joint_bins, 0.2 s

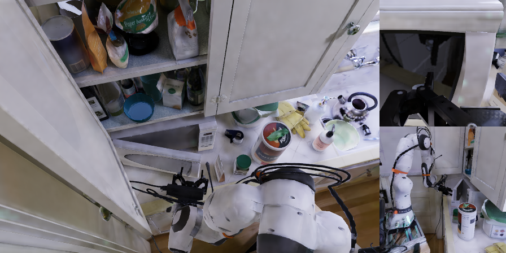R joints 15 19 17 -141 -96 106 -21, 506 56 174, 64 -70 -32, -74 -67 -1, 77. Camera 223 304 1314, 35 -29 -89, -64 -77 0

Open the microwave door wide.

128 128 128 128 128 128 128 255
